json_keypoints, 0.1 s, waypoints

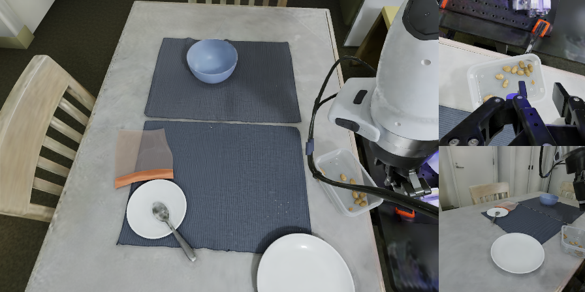R 278 115 189, -40 -5 -92, -22 98 4, 35. Camera 560 297 595, 4 -46 -89, -100 -7 0
{"arm": {"points": [325.8, 120.4, 298.9, 284.2, 87.6, 187.8, 272.4, 141.5, 190.0]}}

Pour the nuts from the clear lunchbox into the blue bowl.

{"arm": {"points": [346.1, 169.6, 237.9, 293.6, 124.1, 136.2, 276.3, 176.5, 136.7]}}
